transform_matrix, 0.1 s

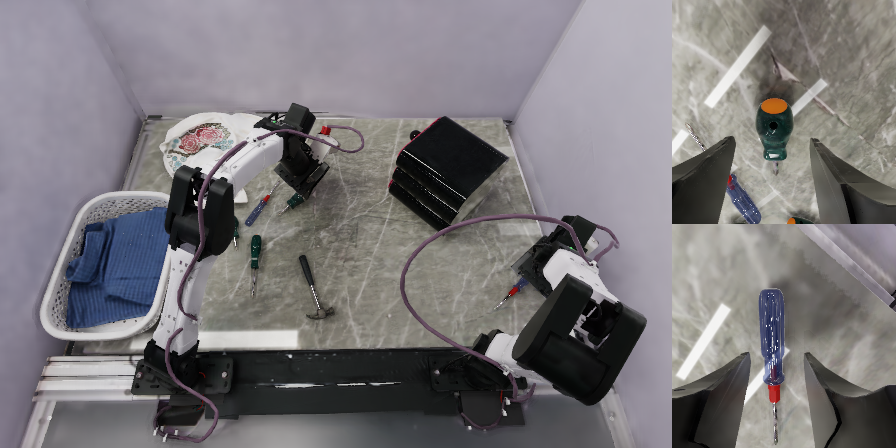R 204 -472 40, 31 -40 -86, -78 -62 1, 47. L 455 79 56, 24 -26 -93, -74 -67 -1, 62. Camera -123 9 860, 50 -2 -86, -2 -100 2
right matrix: 0.539 -0.783 0.312 0.204 -0.672 -0.622 -0.401 -0.472 0.508 0.006 -0.861 0.040; gripper: 0.047
left matrix: 0.624 -0.743 0.244 0.455 -0.696 -0.670 -0.260 0.079 0.357 -0.008 -0.934 0.056; gripper: 0.062

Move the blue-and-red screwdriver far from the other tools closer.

right matrix: 0.520 -0.788 0.330 0.211 -0.659 -0.616 -0.432 -0.475 0.544 0.008 -0.839 0.026
left matrix: 0.601 -0.765 0.231 0.455 -0.714 -0.644 -0.276 0.077 0.360 0.001 -0.933 0.025; gripper: 0.061
